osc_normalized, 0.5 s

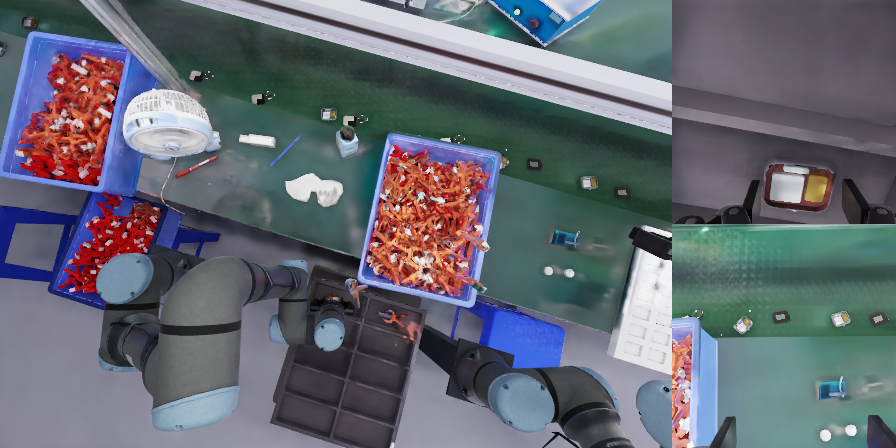R 375 -528 422, 47 2 -88, 0 -100 -2, 88. L 62 -14 -157, 20 4 -98, -21 98 0, 59. Camera 149 1 1008, 15 4 -99, 29 -96 0

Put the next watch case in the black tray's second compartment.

[0.000, 0.000, 0.000, 0.000, 0.000, 0.000, -1.00, 0.160, 0.188, 0.445, 0.058, -0.038, 0.056, -0.55]
